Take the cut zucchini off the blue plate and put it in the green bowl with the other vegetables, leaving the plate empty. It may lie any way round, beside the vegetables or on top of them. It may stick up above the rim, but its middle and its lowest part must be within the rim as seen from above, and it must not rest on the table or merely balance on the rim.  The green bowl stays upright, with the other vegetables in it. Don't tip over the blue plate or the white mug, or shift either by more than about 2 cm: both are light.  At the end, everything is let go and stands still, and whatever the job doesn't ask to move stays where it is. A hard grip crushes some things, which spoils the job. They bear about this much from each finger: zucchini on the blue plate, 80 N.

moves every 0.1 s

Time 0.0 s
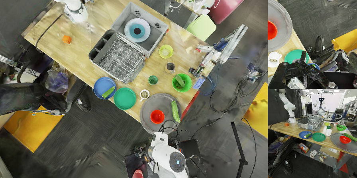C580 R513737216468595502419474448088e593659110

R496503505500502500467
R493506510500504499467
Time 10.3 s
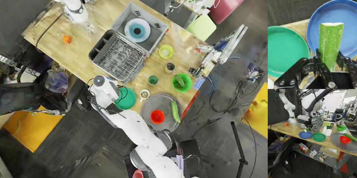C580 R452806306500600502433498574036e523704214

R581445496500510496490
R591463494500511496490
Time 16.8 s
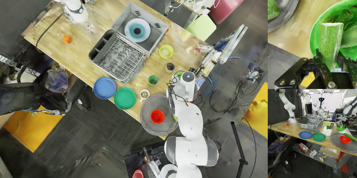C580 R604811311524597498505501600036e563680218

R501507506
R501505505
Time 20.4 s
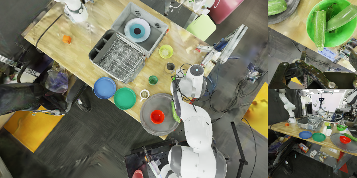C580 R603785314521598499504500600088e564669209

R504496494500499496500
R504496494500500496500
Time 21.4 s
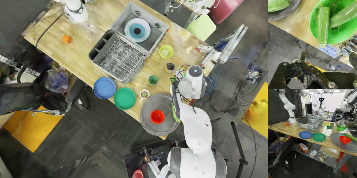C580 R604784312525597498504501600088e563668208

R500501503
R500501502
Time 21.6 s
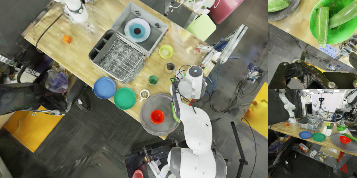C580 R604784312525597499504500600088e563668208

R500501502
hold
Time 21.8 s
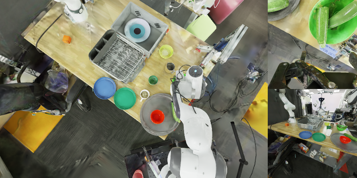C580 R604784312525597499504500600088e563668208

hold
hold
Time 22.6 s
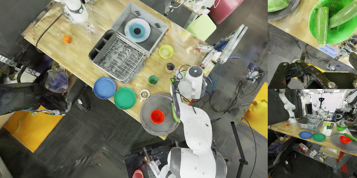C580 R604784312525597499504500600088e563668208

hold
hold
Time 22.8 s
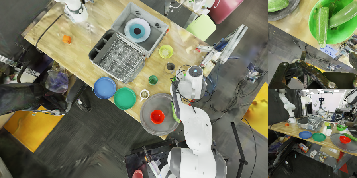C580 R604784312525597499504500600088e563668208

done
